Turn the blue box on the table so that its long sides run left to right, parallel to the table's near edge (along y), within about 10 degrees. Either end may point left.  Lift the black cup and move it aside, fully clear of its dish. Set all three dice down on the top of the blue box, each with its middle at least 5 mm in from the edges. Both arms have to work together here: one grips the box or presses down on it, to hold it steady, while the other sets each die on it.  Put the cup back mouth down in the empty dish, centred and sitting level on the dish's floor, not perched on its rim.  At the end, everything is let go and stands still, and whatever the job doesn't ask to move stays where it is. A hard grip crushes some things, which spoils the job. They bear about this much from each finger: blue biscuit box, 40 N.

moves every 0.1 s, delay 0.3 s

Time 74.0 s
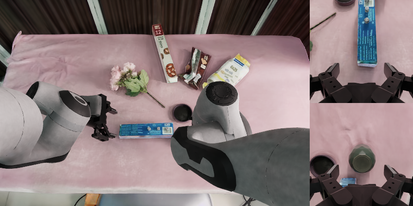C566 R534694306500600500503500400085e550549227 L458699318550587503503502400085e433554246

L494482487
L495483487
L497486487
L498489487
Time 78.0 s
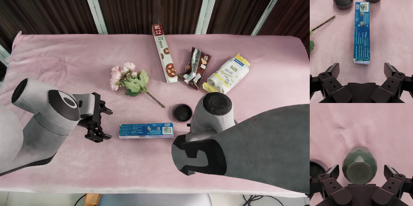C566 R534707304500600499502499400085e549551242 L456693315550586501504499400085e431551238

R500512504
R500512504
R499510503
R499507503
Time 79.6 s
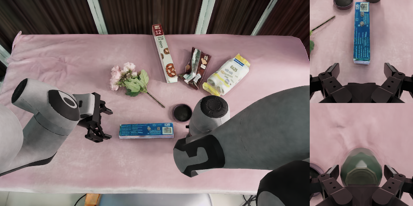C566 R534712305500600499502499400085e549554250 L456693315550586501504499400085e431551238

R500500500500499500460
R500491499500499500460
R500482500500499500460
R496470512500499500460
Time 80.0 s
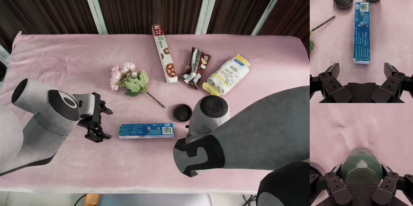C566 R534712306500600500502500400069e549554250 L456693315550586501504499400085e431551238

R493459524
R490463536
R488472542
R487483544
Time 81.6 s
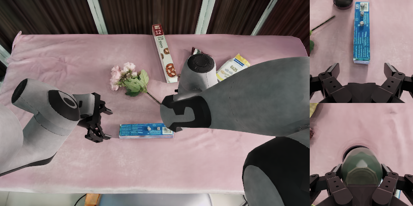C566 R525704334498600502503502400069e547557257 L456693315550586501503500400085e431551238

R502505501
R502505501
R502503501
R502500502
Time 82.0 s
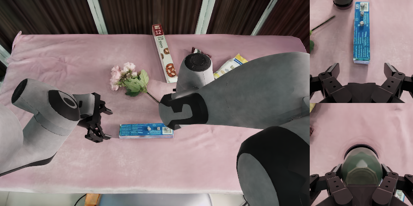C566 R524706336499600501503501400069e547559260 L456693315550586501503500400085e431551238

R502498503
R502496503
R502496502
R502496502
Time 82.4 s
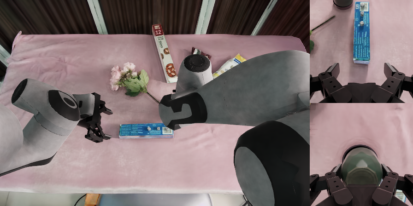C566 R524708335499600499503499400069e547560262 L456693315550586501503500400085e431551238

R501496501
R501497500
R501497499
R501498498
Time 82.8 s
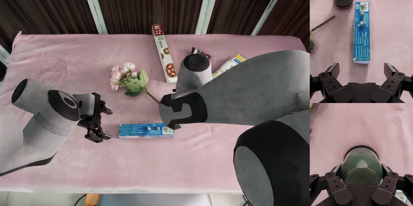C566 R524708336499600500503500400069e547560262 L456693315550586501503500400085e431551237

R501498498
R501498498
R500498499
R500498499
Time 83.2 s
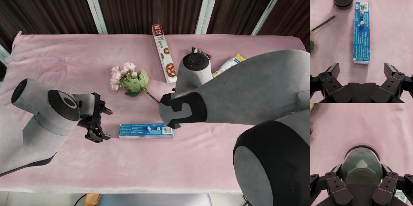C566 R524708336500600499503499400069e547560262 L456693315550586501503500400085e431551237

R500498499
hold
hold
hold
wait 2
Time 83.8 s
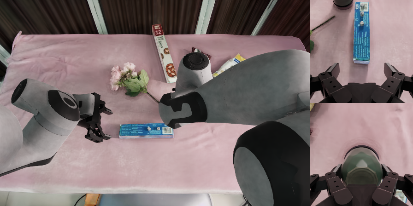C566 R524707336500600499503499400069e547560262 L456693315550586501503500400085e431551237

R501502499
R501504500
R501506500
R500507500
R500509500
R500511501
R499512501
R499513501
R499513502
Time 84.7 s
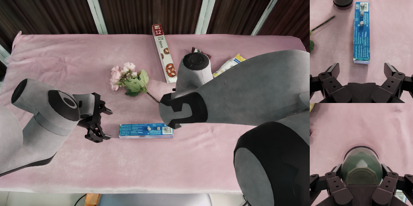C566 R525707336501600499503499400069e547560262 L456693315550586501503500400085e431551237

R499513502
R499512503
R498511504
R498511504
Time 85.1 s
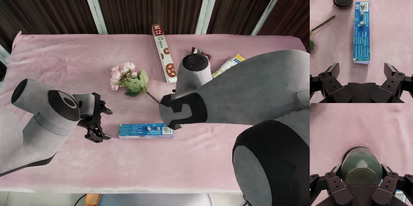C566 R525709335501600498503498400069e547560262 L456693315550586501503500400085e431551237

R498511504
R498511504
R498511504
R498511504
R499511503
R499511503
R499511503
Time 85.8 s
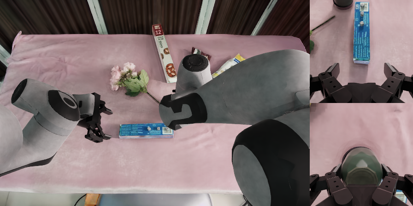C566 R525709335501600498503498400069e546560263 L456693315550586501503500400085e431551237

R499508501
R499501502
R500500500
hold
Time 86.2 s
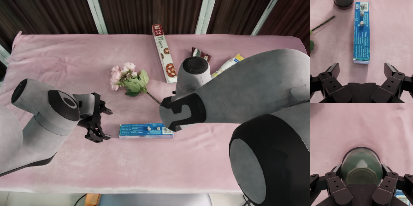C566 R525711335500600499503499400069e546562264 L456693315550586501503500400085e431551237

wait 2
R500500500500500500516
R500500500500500500516
R500500500500500500516
R500499500500500500510
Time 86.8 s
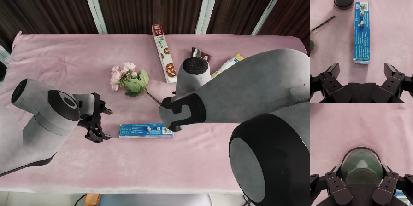C566 R525711335500600499503499400069e546562265 L456693315550586501503500400085e431551237

R500496501
R500494502
R500493502
R500494501
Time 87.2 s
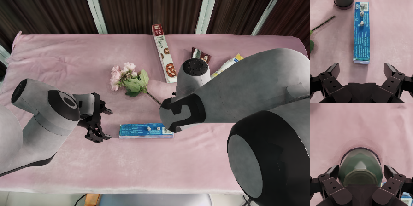C566 R525713335500600499503499400085e546562266 L456693315550586501503500400085e431551237

R500495500
R501496498
R501496498
R501497497
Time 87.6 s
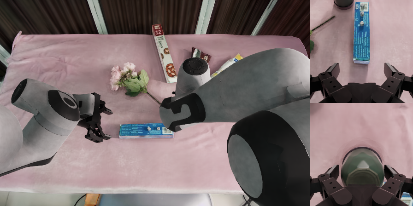C566 R525712336500600499503499400085e546562266 L456693315550586501503500400085e431551237

R501498496
R501499495
R501491495
R501483497
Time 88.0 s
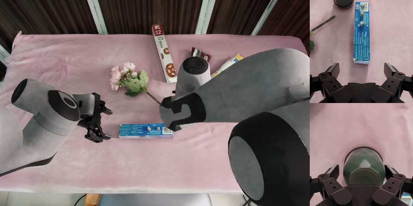C566 R525711336500600500503500400085e546562265 L456693315550586501503500400085e431551237

R500468498
R499455499
R498445498
R498438497
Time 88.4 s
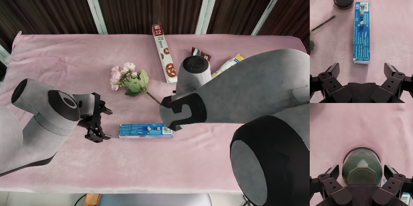C566 R525709336501600499503499400085e547561263 L456693315550586501503500400085e431551237

R498454496
R499473496
R499491495
R499502495498498502500
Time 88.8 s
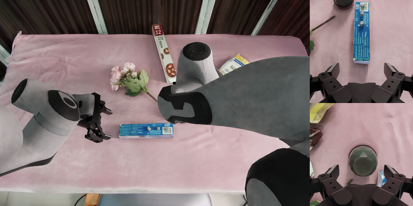C566 R525695336502600500501500400085e547555253 L456693315550586501503500400085e431551237

R499506497498498503500
R498505499499498503500
R499504501
R499503502
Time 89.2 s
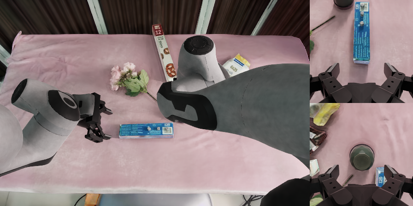C566 R525689335502600500501500400085e548553247 L456693315550586501503500400085e431551237

R499503503
R498502503
R498502503
R498501504
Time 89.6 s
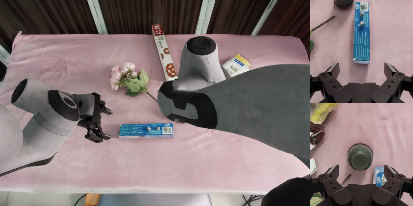C566 R525690335501600499503499400085e548553247 L456693315550586501503500400085e431551237

R499500504
R499500503
R500500502
hold
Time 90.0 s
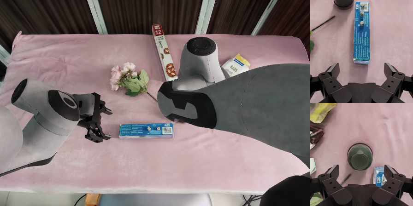C566 R525690335500600499503499400085e548553248 L456693315550586501503500400085e431551237

hold
hold
hold
hold
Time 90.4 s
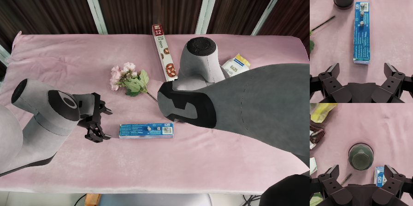C566 R525690335500600500503500400085e548553248 L456693315550586501503500400085e431551237

hold
hold
hold
hold
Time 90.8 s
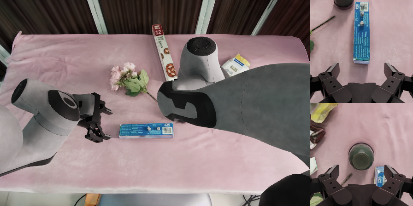C566 R525690335500600500503500400085e548553248 L456693315550586501503500400085e431551237

hold
hold
hold
hold
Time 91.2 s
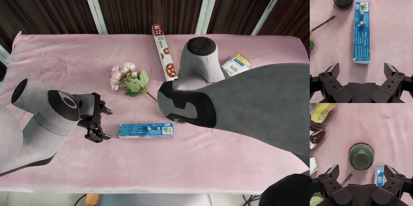C566 R525690335500600500503500400085e548553248 L456693315550586501503500400085e431551237

done
